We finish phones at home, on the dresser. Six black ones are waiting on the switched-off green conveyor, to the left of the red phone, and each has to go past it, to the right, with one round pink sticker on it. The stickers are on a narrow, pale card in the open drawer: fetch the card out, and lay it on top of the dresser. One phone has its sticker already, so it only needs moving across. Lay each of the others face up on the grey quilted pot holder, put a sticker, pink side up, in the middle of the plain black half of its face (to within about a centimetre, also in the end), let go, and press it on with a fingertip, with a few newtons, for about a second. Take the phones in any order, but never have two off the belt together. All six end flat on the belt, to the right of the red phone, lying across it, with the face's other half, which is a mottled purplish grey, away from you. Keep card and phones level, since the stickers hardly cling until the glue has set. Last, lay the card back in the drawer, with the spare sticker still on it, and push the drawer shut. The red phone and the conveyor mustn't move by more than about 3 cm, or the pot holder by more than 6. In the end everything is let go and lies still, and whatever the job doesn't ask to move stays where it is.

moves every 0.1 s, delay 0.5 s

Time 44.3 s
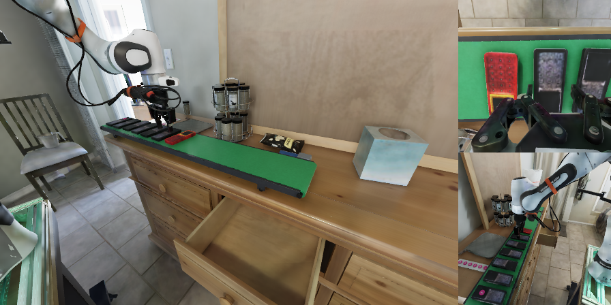C528 R427570431500600500417500556063e366449344

R500505500
R500503500
hold
hold
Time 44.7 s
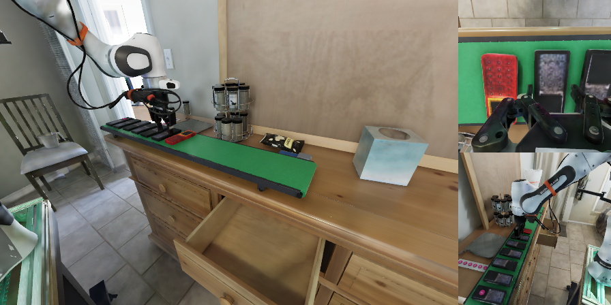C528 R427572431500600500417500556063e366450345

hold
R500500501500500500460
R500500500500500500460
R500500500500500500460
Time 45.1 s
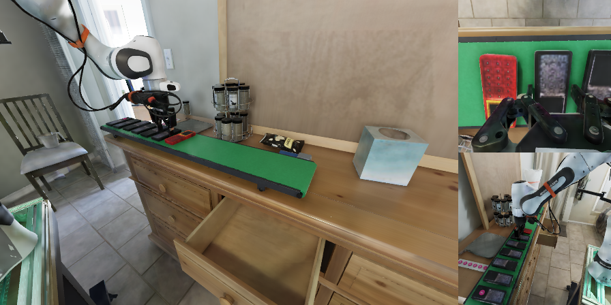C528 R428574431500600500417500556063e367450346

R500500500500500500460
R500500500500500500460
R500500500500500500460
hold
